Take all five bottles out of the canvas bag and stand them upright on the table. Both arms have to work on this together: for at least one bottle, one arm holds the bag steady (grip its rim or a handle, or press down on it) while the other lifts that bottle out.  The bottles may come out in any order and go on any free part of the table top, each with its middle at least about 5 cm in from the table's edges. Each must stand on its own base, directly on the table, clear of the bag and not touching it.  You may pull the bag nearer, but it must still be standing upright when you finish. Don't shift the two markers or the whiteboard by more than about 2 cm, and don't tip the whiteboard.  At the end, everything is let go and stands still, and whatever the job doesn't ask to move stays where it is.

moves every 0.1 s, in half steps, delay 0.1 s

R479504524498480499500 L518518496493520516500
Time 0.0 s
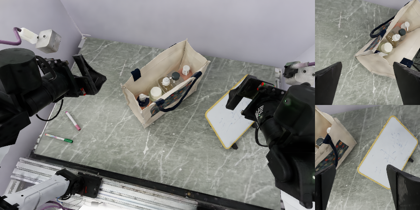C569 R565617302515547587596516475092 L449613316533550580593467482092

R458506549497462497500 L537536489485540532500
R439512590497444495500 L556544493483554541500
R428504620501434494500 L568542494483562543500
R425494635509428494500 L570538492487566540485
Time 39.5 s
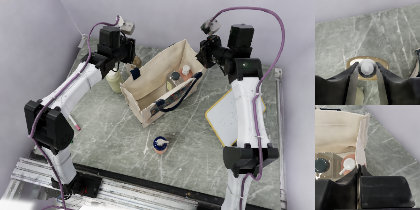C569 R538647361446548569578499562005 L468663377533556576592500460031

L496506517
L496506511
L497506505
L498506499
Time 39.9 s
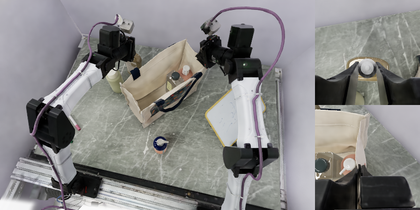C569 R538647361446548569578499562005 L468663380533553578592499461031

L499506494
L499506494
L499506494
L499506494
L499506494
L499506494
L499506494
L499506496
L499506496
L499506496
L499506496
L497506497
L497506497
R500500500500500500540 L499506496499500502525
R500500500500500500540 L499506496499500502525
R501504498498500500533 L499506496499500502523
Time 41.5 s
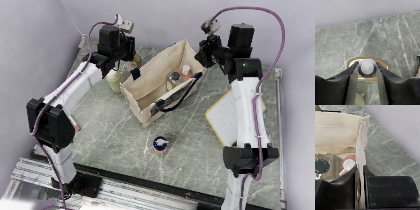C569 R537645362446546570578497562026 L468663380533553578592499461042

R505520488489502498500 L501504496
R509530486485502499500 L505502497
R509536488485502499500 L507502496
R509534488485502499500 L505502497
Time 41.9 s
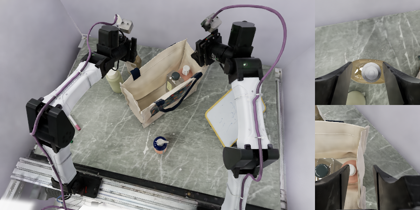C569 R537642363445543572578495563043 L467664380533553578592499462055

R504502489494502508500 L498494482489500505500
R498468490502500516500 L490486467480500509500
R505428486509504520500 L495436468483502506500
R516386490517510521500 L500394473489504505500
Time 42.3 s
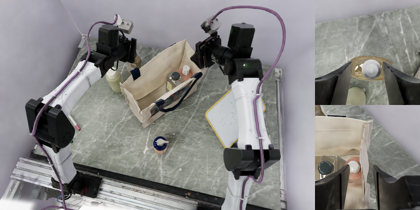C569 R536643360444544570578501563043 L466663378532558575592499462055

R546378467512522516500 L529358468500512500500
R567386443502530510500 L559346455505522497500
R583406419493538506500 L600376427505534497500
R594430404486544501500 L631408409504544499500
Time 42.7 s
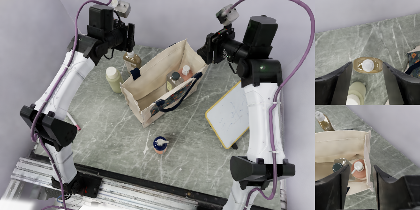C569 R541625354446536576583504556043 L469640376534554577591500459055

R600470394477550499500 L649454393499550502500
R603496396473552498500 L654474387497554503500
R603514396472554496500 L644490390496552501500
R605520397474554496500 L635492394496548501500
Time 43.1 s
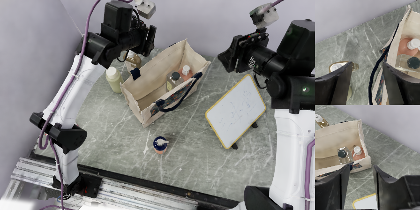C569 R553612335462539584592507538043 L492632362551554567579502439055

R604524393476556495500 L612494408498540499500
R604522391478556495500 L598494419499534496500
R603522389482556494500 L571498436497526497500
R603524389484556493500 L554498450497520497500
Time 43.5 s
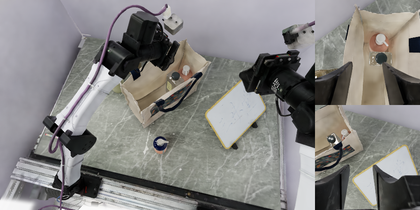C569 R567609315484546587599507514043 L510633348562555555565502424055

R603530387486558493500 L534494469499514496500
R601530388488560493500 L521492483499510496500
R597530391490558492500 L514486489501508496500
R596528393492558492500 L512486489501506496500
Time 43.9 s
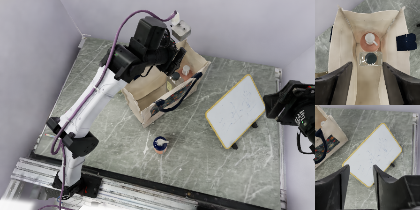C569 R579608294507547588599505489043 L514634344564557551562501421055

R587530406492552492500 L510482489501506494500
R579532418492548494500 L510480491503506493500
R562534442491538496500 L510480491503506493500
R552536461491530496500 L509480494503504495500
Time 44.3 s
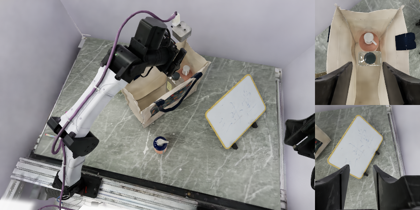C569 R589607277529544585594502467043 L514635344565557550561501420055

R539534484489520498500 L505482495
R531534501488514501500 L503484497
R527530510490510500500
R526530514490510500500
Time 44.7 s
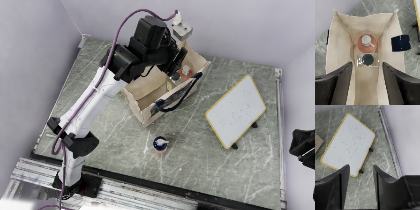C569 R591608271536544583592501460043 L515632343567555550559500419055

R526530514490508500500
R526528514490508500500
R522526515492508500500
R517518512494506499500
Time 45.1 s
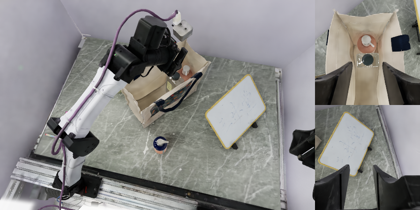C569 R593610272537546581591500458043 L515632343567555549559500419055

R510508508
R503492503
R499488502 L498494500
R499488502 L498494500
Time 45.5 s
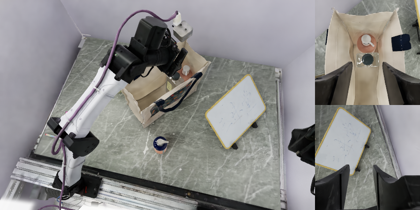C569 R595613273539549578590498456043 L515633343567556549559500419055

R499490502 L498494500
R498490500 L498494500
R498492500 L498492500
R498494499 L498492500
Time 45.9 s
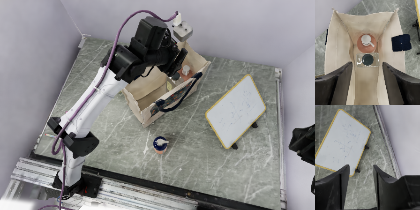C569 R595612273540548578590498456043 L515634343567556549559500419055

R498494499 L498492500
R498494499 L498492500
R498494499 L498492500
R498494499 L498492500
R498494499 L498496500
R498494499
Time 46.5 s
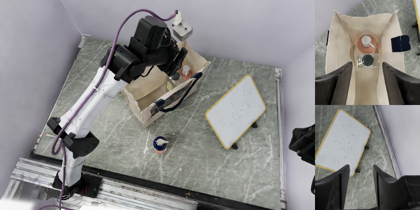C569 R595612273540548578590498456043 L515632343567555550559500419055

R498496499
hold
hold
hold
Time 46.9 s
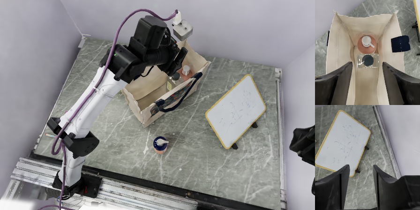C569 R595612273540547579590498456043 L515632343567554550559500419055

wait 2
L516524515503498497500
L534544531507498494500
L538584532503500497500
L538606530502500500500
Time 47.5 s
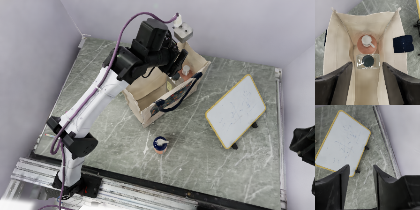C569 R595612273540547579590498456043 L516637345567555550559500420055

L528604516500500500500
L518584506502500500500
L515546503505502495500
L513516503508502492500
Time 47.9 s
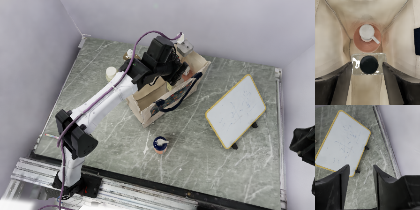C569 R595612273540547579590498456043 L518659346563563547560500420055

L511494502508502492500
L508494500506502492500
L508492498505502495500
L505496497505502495500
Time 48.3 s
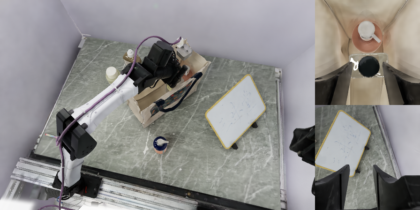C569 R595611273540547579590498456043 L518662346563561547560500420055

L506494499
L505494497
L506490499
L505492497
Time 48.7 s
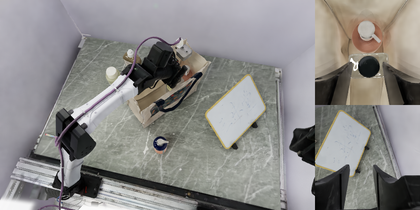C569 R595611273540547579590498456043 L518662346564561548560500420055

L505492497
L505492497
L506496499
L503500497
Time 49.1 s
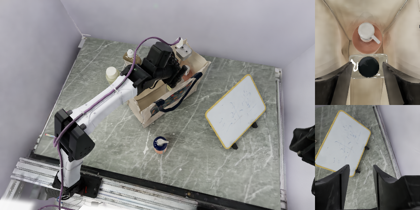C569 R595611273540547579590498456043 L519661347565559549560501420055

L501504498
L500504498
hold
hold
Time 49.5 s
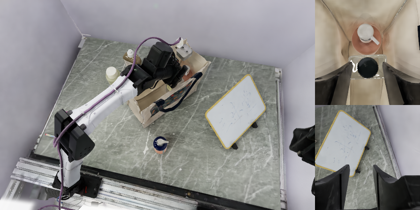C569 R595611273540547579590498456043 L519661346565559549560501420055

hold
L500502498498500500460
L500502498498500500460
L500502498498500500460
L500502498498500500468
